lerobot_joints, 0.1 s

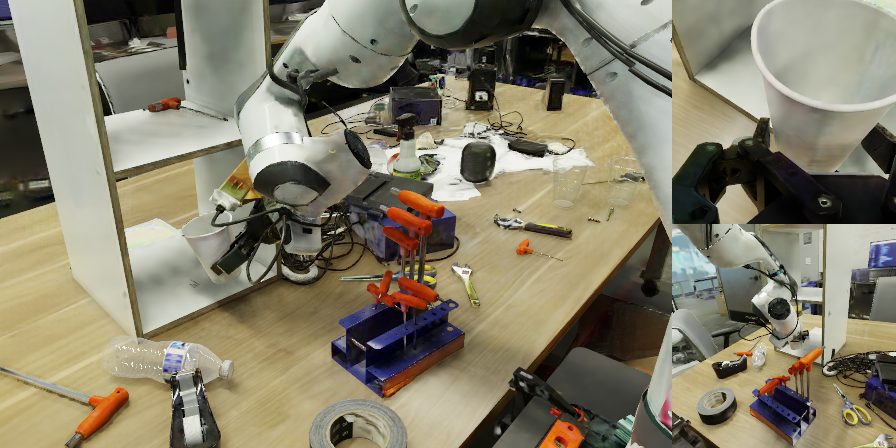R joints 8 40 -4 -102 119 164 40, 734 41 115, 68 28 -68, 47 -87 11, 67. Camera -33 558 634, 62 -65 -45, -72 -69 0
{"j1.pos": 7.7, "j2.pos": 40.2, "j3.pos": -3.8, "j4.pos": -102.2, "j5.pos": 118.6, "j6.pos": 164.0, "j7.pos": 40.5, "grip.pos": 81}

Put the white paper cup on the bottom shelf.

{"j1.pos": 12.1, "j2.pos": 56.9, "j3.pos": -6.5, "j4.pos": -79.7, "j5.pos": 139.9, "j6.pos": 166.8, "j7.pos": 36.2, "grip.pos": 81}
